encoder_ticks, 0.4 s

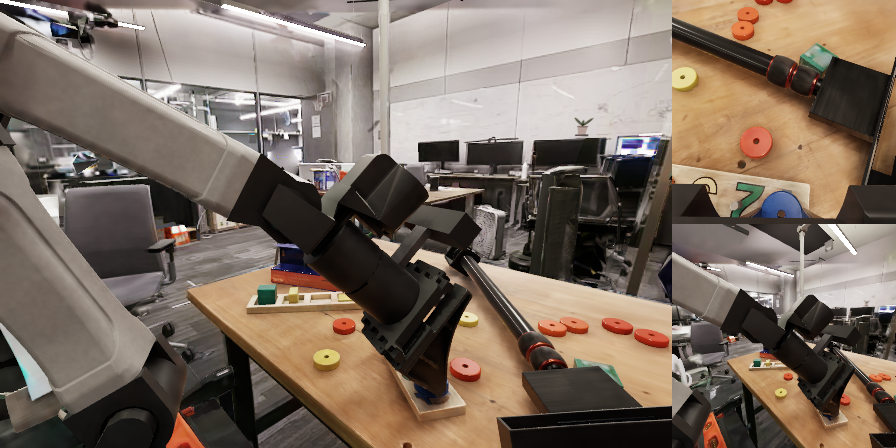R joints -25 65 35 -13 0 -3, 267 -127 34, 65 -30 -70, -38 -92 4, 32. Camera -11 -314 276, 63 75 -21, 76 -64 -3
1766,2791,2441,1895,2051,2009,32

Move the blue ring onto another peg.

1765,2792,2445,1884,2051,2008,0
